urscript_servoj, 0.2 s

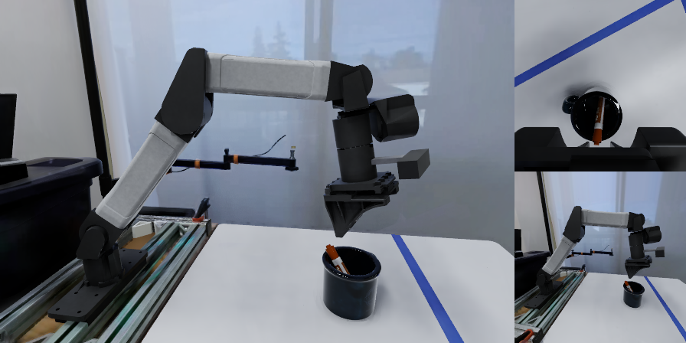R joints 9 129 124 -74 7 36, 440 72 157, 20 -10 -98, -47 -88 0, 30. Camera 375 -425 403, -17 95 -28, 99 17 -2
servoj([0.1518, 2.2574, 2.1666, -1.3002, 0.1266, 0.6284])
rq_move(151)

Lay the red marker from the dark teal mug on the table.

servoj([0.1635, 2.3208, 2.2250, -1.3496, 0.1279, 0.6861])
rq_move(152)
